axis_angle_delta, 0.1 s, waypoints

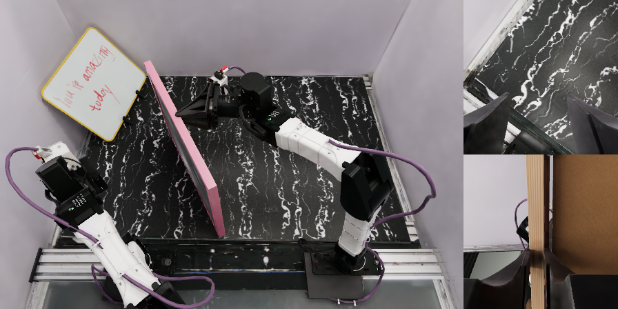R 282 155 362, 10 100 -3, -3 -3 -100, 15. L 155 429 209, 62 46 -63, 60 -80 1, 59. Camera -189 33 957, 51 0 -86, 0 -100 0

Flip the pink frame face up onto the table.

right position: 0.3 0.0 -0.4; rotation: 0.71 -0.67 -0.21 1.8; gripper: 0.0
left position: 0.0 0.0 0.0; rotation: 0.04 0.89 0.45 0.4; gripper: 6.0
